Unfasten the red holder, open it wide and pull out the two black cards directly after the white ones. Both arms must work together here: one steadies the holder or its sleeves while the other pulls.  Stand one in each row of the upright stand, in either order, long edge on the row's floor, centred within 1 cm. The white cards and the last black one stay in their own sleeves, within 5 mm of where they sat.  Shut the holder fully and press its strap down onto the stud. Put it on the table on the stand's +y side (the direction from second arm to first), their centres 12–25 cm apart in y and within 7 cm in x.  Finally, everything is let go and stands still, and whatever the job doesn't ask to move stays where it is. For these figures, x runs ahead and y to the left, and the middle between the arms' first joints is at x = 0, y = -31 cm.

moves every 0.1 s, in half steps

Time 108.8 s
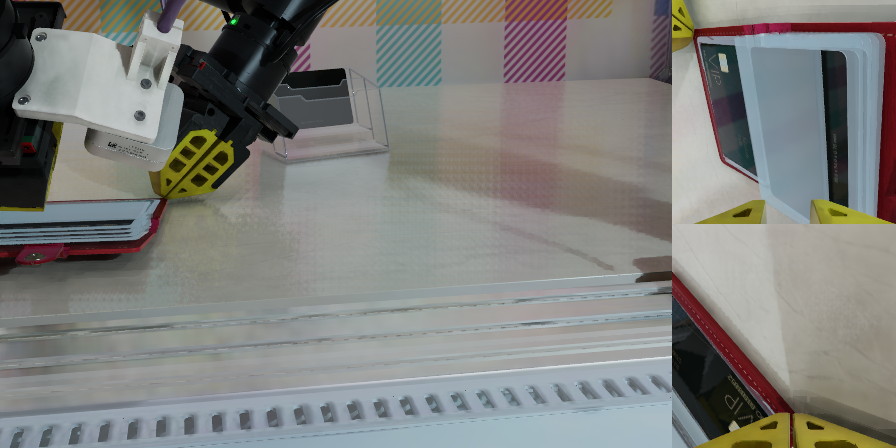C518 R466546409446576464562565543000 L454536378502575567495567426015

R508508487497498495500
R508508489497498495507
R507508491
R507508491
R507508493
R507508493
R507508493
R507506493
R507506495
R507506495
R507506495
R507506495
R507506495
R507506495
R507496495 L477500519492496501500
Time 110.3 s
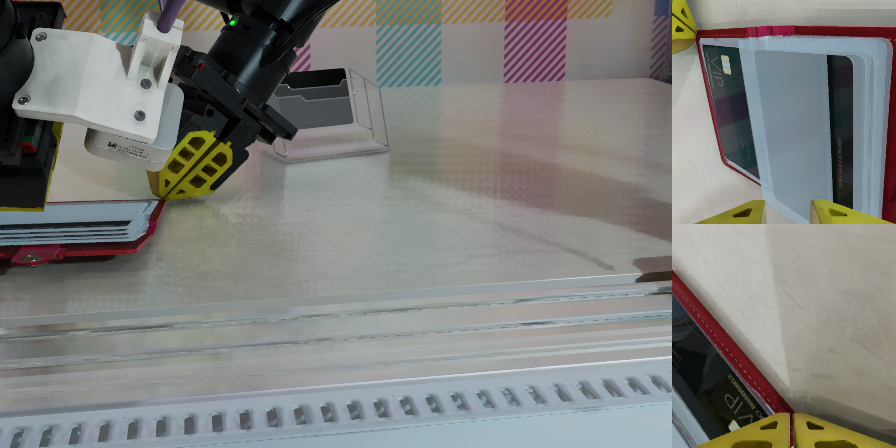C518 R466546408446576463562565543000 L454536378502575566494566425015

R507484495 L456500538484492500500
R517468494499494496500 L438498552478490499500
R527452494499488496500 L442498550474498498500
R536436499502484498500 L457498550472506498500
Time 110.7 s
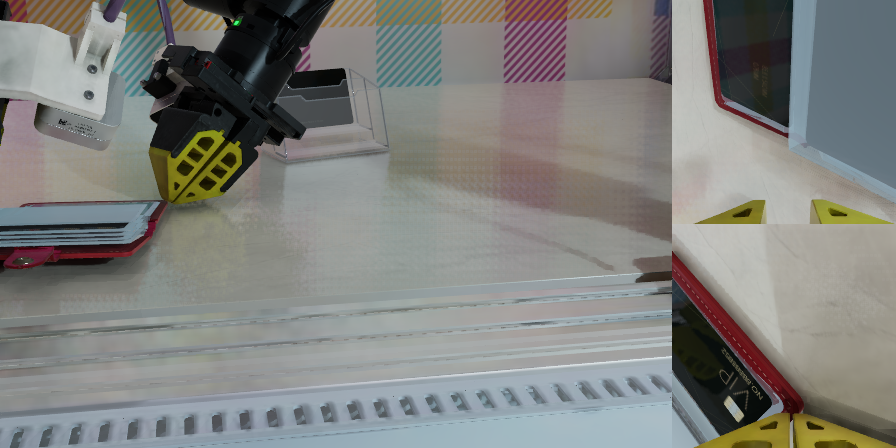C518 R470546404452576457565564541000 L441537386492582556507557418015

R535420513507480505500 L464494554474510496500
R511416534514486516500 L488494539482516496500
R492418545519492521500 L507498521493518495500
R478422554521498525500 L523506511501518492500
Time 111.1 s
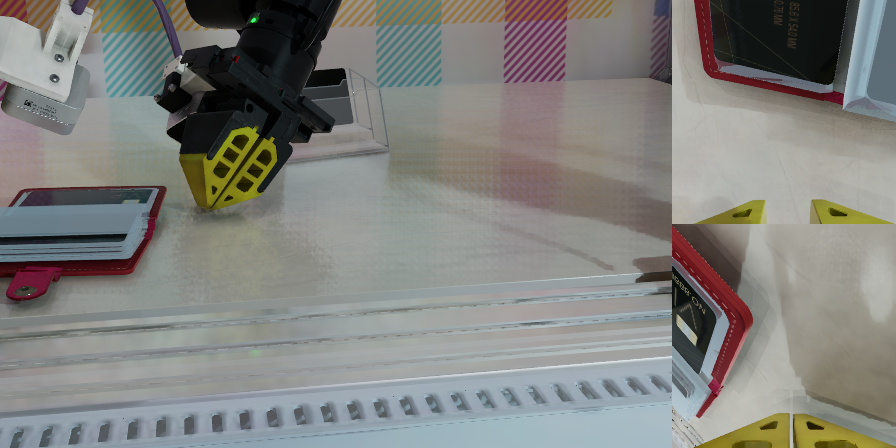C518 R476545398462577448566561544000 L436537390491588546506547412015

R472424559522502527500 L522514513505512493500
R467424562524502530500 L520524515505508493500
R467426562524504530500 L517538510503506494500
R470430556522504527500 L513540506503506496500
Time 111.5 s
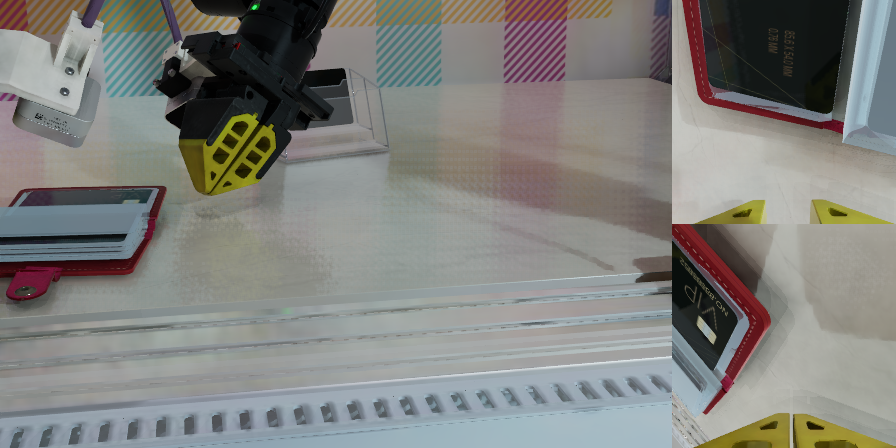C518 R476542401459577451563563546000 L437540391492588546505546412015

R476442543519504523500 L515534506505506495500
R480464526512502516500 L517524510507506495500
R486488510507500507500 L515520510507504495500
R494504503 L515518510505504495500
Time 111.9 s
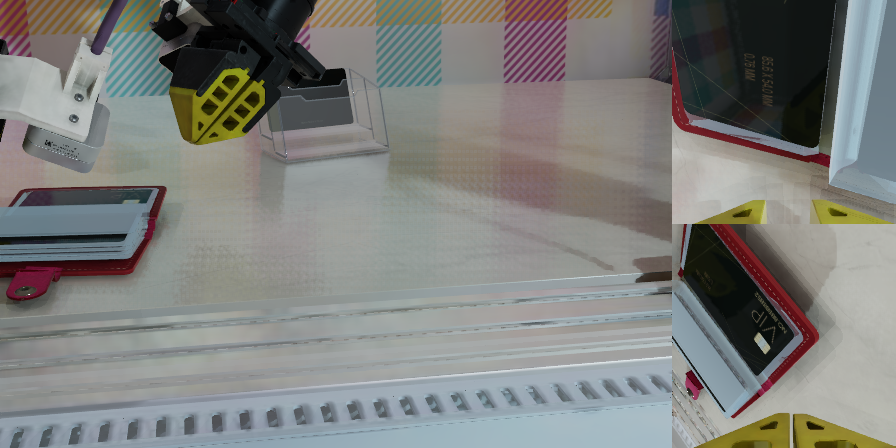C518 R473535406453576456559564549000 L438544392493588547504547412015

R498506500 L511518506505504495500
R500506500 L517516506505504497500
R500506498 L523512507503504496500
R500506498 L529510510
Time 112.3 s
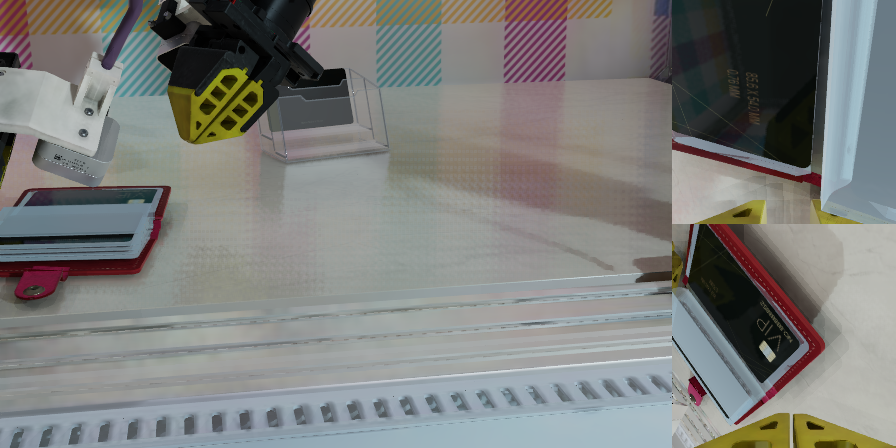C518 R473535406452576457558565549000 L440546392493588546501546411015

R500506498 L532502517505500495500
R502506498 L535498521507498491500
R502506498 L537498521505498491500
R502506498 L539498522506496489500
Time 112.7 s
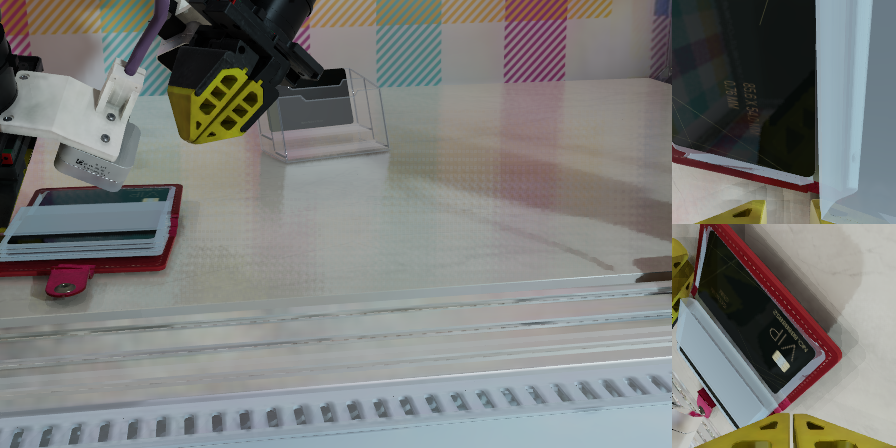C518 R473535406452576457558565549000 L443546393492588546500546411015

R502506498 L541498522506496489500
R502506500 L524494515506496489500
R502506500 L507488511506498489500
R502506500 L502470502505498491500
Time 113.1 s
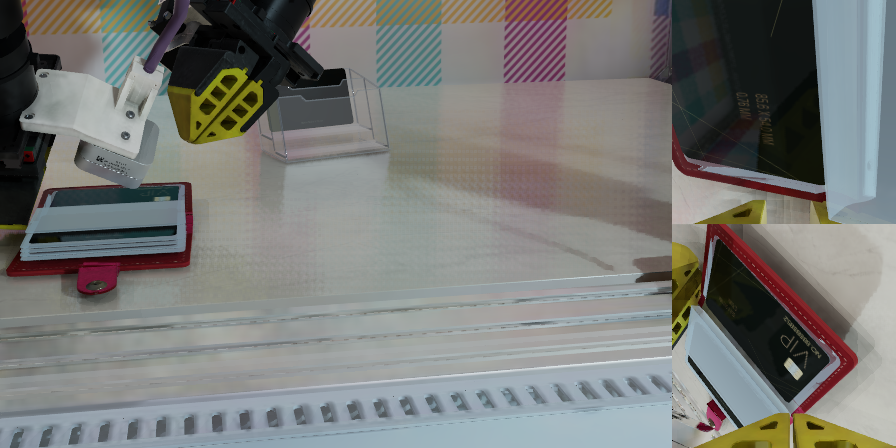C518 R473535406452576457558565549000 L445545394493588547501547412015

R502506498 L503452494505500491500
R502506498 L507446479503504492500
R502506500 L512450469501510496500
R502504500 L523468449500520498500
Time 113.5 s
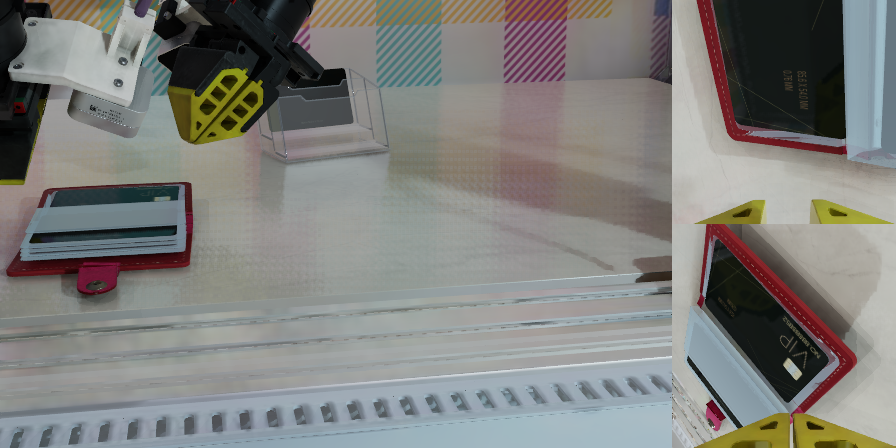C518 R473535406452576457558564549000 L447538392498586551499551414015

R502504500 L533482438500528500500
R500504498 L521494450500520500500
R500504498 L509504453498512502500
R502504498 L501512452495506503500
